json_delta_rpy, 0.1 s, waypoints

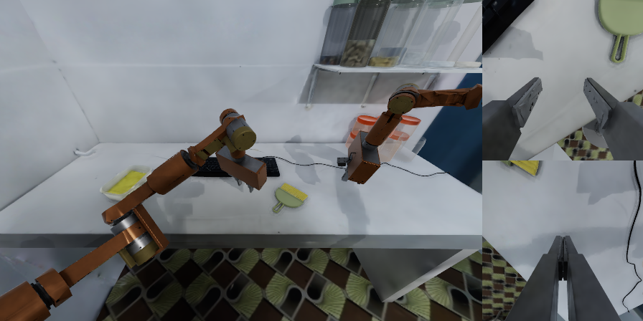R 811 -379 115, 19 1 -98, 89 -42 17, 0. L 791 -17 97, 23 -15 -96, -62 -78 -3, 42. Base. Camera 366 2 506, 82 -1 -58, -1 -100 0

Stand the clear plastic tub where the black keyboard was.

{"right": {"position": {"x": 0.2, "y": 0.4, "z": 0.0}, "rotation": {"roll": 0.3, "pitch": 0.1, "yaw": 0.6}}, "left": {"position": {"x": 5.5, "y": 22.4, "z": 1.6}, "rotation": {"roll": -0.5, "pitch": 0.0, "yaw": -1.7}}}
